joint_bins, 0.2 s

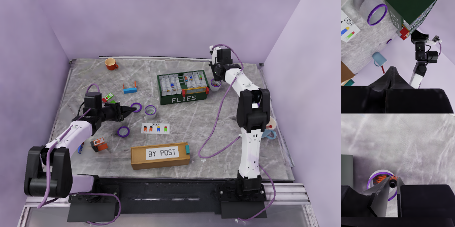R joints 6 131 106 -22 7 -14, 582 -269 89, 69 -5 -72, 20 -94 26, 13. L joints -4 77 38 -3 33 -98, 332 158 161, 59 -59 -55, 71 6 70, 0. Camera -164 16 965, 51 -3 -86, -1 -100 2

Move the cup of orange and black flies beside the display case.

128 128 128 128 129 129 18 128 128 128 128 128 128 0
